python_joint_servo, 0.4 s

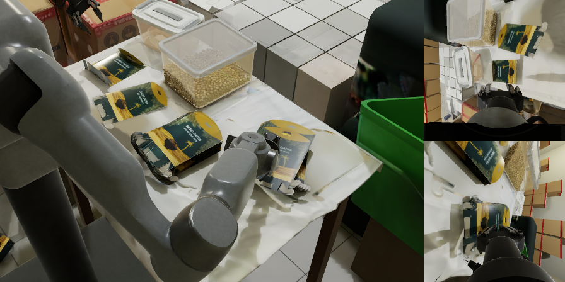R joints -38 27 -23 95 -29 -3 -21, 568 -249 79, 67 33 -67, 59 32 74, 11. L joints -4 -2 54 -104 2 22 49, 439 479 174, 38 5 -93, -92 -10 -38, 59. Camera -142 -837 1033, 45 54 -71, 77 -64 0
right.servo_j([-0.655, 0.467, -0.406, 1.650, -0.504, -0.051, -0.363])
right.gripper.move(0.011)
left.servo_j([-0.074, -0.034, 0.934, -1.820, 0.037, 0.392, 0.849])
left.gripper.move(0.059)

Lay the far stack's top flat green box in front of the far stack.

right.servo_j([-0.699, 0.235, -0.405, 1.701, -0.453, 0.191, -0.356])
right.gripper.move(0.021)
